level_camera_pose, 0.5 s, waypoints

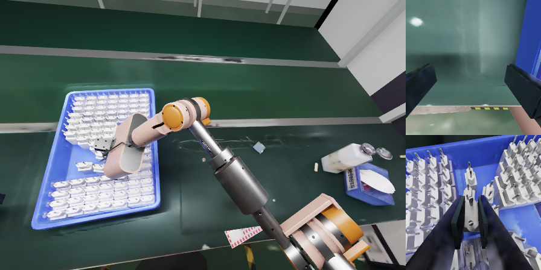R -211 455 167, -67 75 -1, 0 1 100, 13. L -479 475 51, 3 100 3, 99 -3 14, 78. Camera 572, 11 86 49, 99 -13 0
R447614292433575499500501600013 L380619263503600503599497514078

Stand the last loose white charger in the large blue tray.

R447622291434575501502500600000
